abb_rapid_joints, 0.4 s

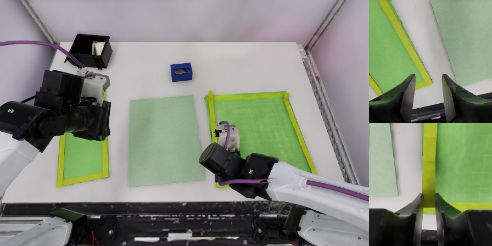R joints 57 76 41 -35 24 49, 173 -115 47, 51 4 -86, 9 -100 0, 16. L joints -16 68 63 -54 -1 -1, 258 237 170, 50 -13 -86, -25 -97 0, 35. Camera 3 8 709, 45 -1 -89, -1 -100 1
T_ROB_R: MoveAbsJ [57.0,76.4,41.5,-35.2,24.3,48.6], vmax, fine, tool0;
T_ROB_R: g_MoveTo 15.8;
T_ROB_L: MoveAbsJ [-15.8,68.1,62.9,-53.7,-1.5,-0.9], vmax, fine, tool0;
T_ROB_L: g_MoveTo 35.1;

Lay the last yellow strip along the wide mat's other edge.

T_ROB_R: MoveAbsJ [59.2,76.2,40.5,-36.8,24.5,51.5], vmax, fine, tool0;
T_ROB_R: g_MoveTo 0.8;
T_ROB_L: g_MoveTo 36.1;
